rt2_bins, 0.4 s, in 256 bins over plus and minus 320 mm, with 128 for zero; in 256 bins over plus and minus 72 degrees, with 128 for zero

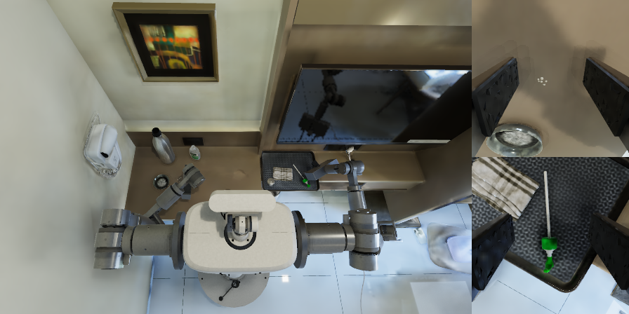R 472 -444 82, 37 21 -90, 50 -87 0, 60. L 368 272 47, 2 16 -99, -100 2 -2, 52. Camera -139 33 1461, 45 -3 -89, -2 -100 2

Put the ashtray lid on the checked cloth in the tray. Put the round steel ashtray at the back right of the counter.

0 128 128 128 128 128 128 91 136 183 139 146 129 130 115
